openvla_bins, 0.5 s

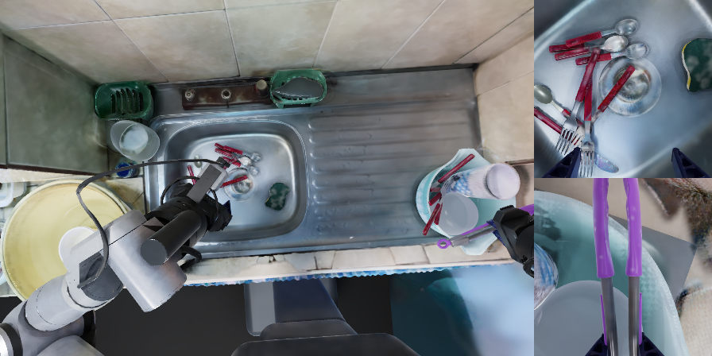R 544 116 637, 31 -11 95, 42 91 -4, 21. L -118 39 618, 21 -27 94, 83 56 -3, 61. Camera 871, 0 -5 -100

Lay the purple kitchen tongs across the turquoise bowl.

128 128 128 127 127 128 151 122 121 149 127 127 139 129
